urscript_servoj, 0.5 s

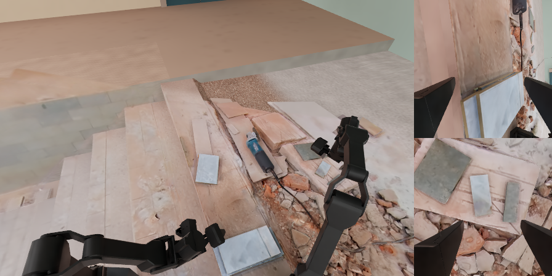R joints -26 131 123 -63 6 19, 461 -551 112, 24 -24 -94, -72 -69 -1, 69. L joints -73 93 35 20 -18 -86, 164 -59 57, 51 -62 -59, 12 -63 77, 86. Camera -84 -51 828, 69 3 -73, 4 -100 -1
servoj([-0.4521, 2.2885, 2.1477, -1.0962, 0.1115, 0.3375]) # right
rq_move(50) # right
servoj([-1.2763, 1.6165, 0.6079, 0.3405, -0.3162, -1.5003]) # left
rq_move(0) # left

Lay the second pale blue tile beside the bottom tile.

rq_move(48) # right
servoj([-1.4835, 1.6900, 0.4911, 0.5309, -0.3638, -1.7417]) # left
